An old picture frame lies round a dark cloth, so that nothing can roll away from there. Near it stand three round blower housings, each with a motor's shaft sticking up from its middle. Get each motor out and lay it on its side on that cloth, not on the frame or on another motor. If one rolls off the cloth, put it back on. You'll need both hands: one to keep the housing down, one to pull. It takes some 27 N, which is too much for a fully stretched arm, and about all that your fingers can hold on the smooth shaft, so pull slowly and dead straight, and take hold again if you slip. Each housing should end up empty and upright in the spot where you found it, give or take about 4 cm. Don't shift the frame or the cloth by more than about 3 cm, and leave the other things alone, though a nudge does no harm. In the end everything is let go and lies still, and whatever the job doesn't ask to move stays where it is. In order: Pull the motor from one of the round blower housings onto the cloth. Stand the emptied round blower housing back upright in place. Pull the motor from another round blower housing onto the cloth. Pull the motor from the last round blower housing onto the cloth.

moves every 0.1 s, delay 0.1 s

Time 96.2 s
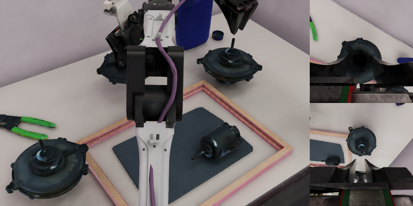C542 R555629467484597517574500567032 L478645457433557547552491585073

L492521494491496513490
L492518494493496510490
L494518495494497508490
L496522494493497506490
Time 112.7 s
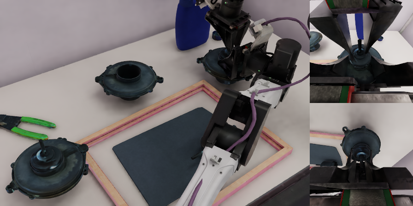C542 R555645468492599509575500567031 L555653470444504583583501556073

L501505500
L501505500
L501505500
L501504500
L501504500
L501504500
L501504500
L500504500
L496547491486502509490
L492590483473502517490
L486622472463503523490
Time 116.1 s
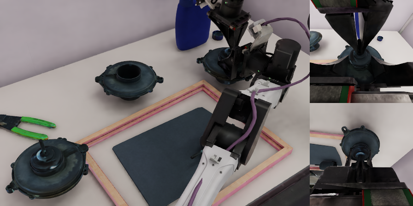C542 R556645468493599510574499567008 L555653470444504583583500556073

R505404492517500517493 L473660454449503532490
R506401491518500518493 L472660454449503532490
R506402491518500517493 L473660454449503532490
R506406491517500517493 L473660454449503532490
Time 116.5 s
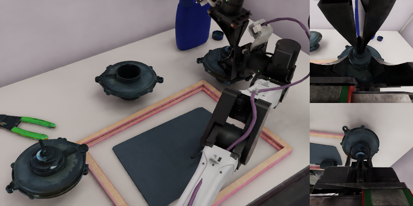C542 R556637468489598514574499567008 L555653470444504583583500556073

R506430492513500513493 L473660454449503532490
R503457496509501509493 L473660454449503532490
R501473498506501506493 L473660454449503532490
R500476500506501506493 L473660454449503532490
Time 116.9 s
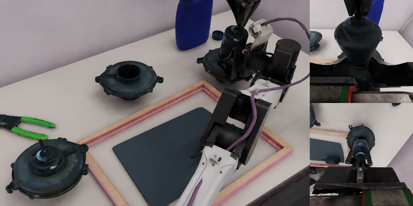C542 R557626466483597520574500567008 L555653470444504583583500556073

R499476501506501506493 L473660454449503532490
R499476501506500506493 L473660454449503532490
R499478501506500505493 L473660454449503532490
R498484501505500504493 L473660454449503532490
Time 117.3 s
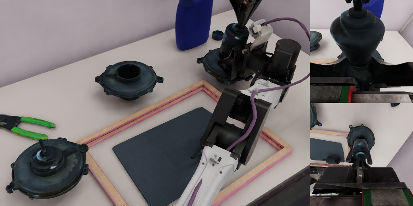C542 R558621466480595523575500567008 L555653470444504583583500556073

R499494502502500502493 L473660454449503532490
R498502503 L473660454449503532490
R497507504 L473660454449503532490
R497508503 L473660454449503532490
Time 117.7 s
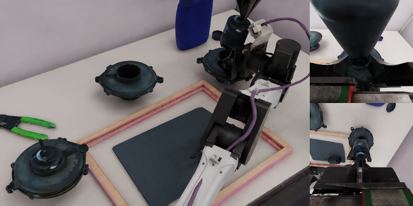C542 R558617465477594526575500567008 L555653470444504583583500556073

R497509503 L473660454449503532490
R498510503 L473660454449503532490
R498509503 L473660454449503532490
R495503507501500501493 L484606472466502522490
R493497510504500504493 L495552490482501511490
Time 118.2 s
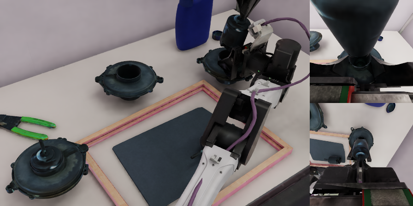C542 R558618466478594525575500567008 L555653470444504583583500556073

R491488514507500506493 L498516496492501505490
R490480517510500509493 L501487501501500500490
R491481515510500508493 L500492500
R494486512508500506493 L500494500
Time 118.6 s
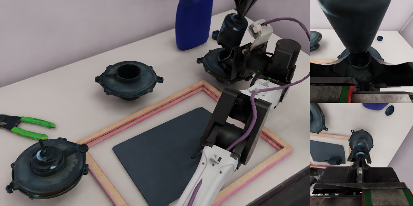C542 R555617468474592529575500567008 L555653470444504583583500556073

R497489509506500505493 L500495500
R499490506504500504493 L500495500
R500490505504500503493 L500495500
R500490505504500503493 L499496500
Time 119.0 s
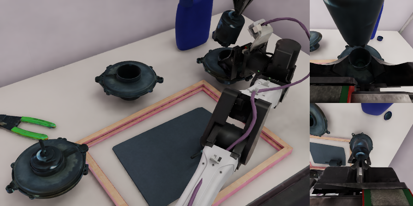C542 R555616469473592530575500567008 L555653470444504583583500556073

R500491505504500503493 L499496500
R500491504504500503493 L499496500
R500491503503500502493 L500495499
R501492500 L499496499
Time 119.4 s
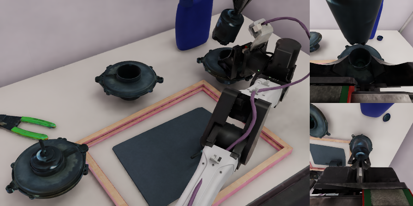C542 R554616470471590532575500566008 L555653470445504583583501555073

R502493498 L499496499
R502494498 L498496499
R502494498 L499496500
R501496498 L499496500
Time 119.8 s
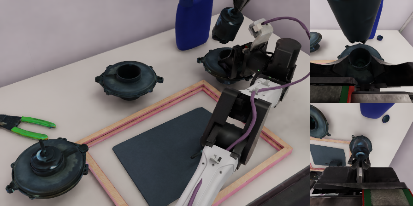C542 R554615470471590533575500566008 L555653470445504583583501555073

R501498499 L500496500
L500497500
L500497500
L499497500
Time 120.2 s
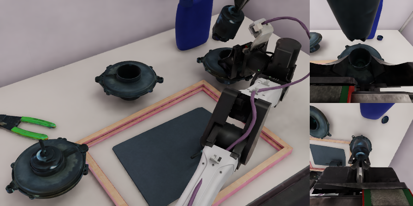C542 R555614470470589533575500566008 L555653470445505583583502555073

R500503499 L499497500
R500503500 L500497500
R500503500 L500497500
R499502500 L500497500
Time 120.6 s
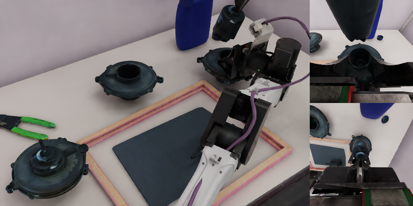C542 R555613470471590533575500566008 L555653470445505583583503555073

R499502500 L500497500
R499502501 L500497500
R499502501 L500497500
R499502501 L500497500501500499516
R499503501 L500497500501500499516
R499504500 L500497500501500499515
R499504500 L500498500
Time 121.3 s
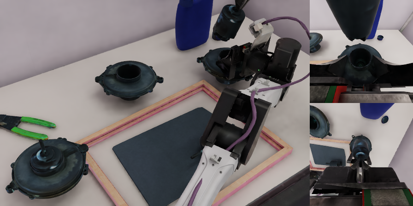C542 R555613470470589533575500566008 L555653470445504583583503555088

R499504500 L500498500
R499504500 L500498500
R499504500 L500498500
R499504500 L501497500
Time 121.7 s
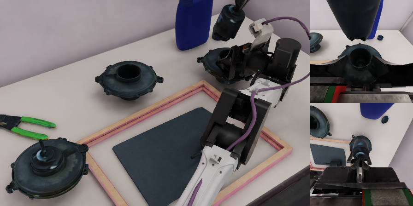C542 R555613470470589533575500566008 L555653470444504583583502555088

R499504500 L501496500
R499504500 L502490499
R499504501 L502484498
R499503501 L508474487500502499500
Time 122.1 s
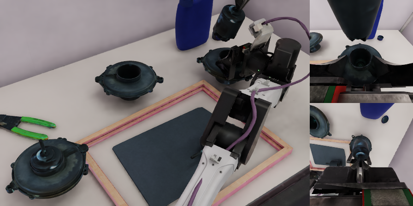C542 R555613470471590533575500566008 L555653470444504583583503555088

R499502501 L514465476500504499500
R499502501 L507466454497504496500
R499502501 L501468437497502491500
R496499501502499501493 L486475426495499487490
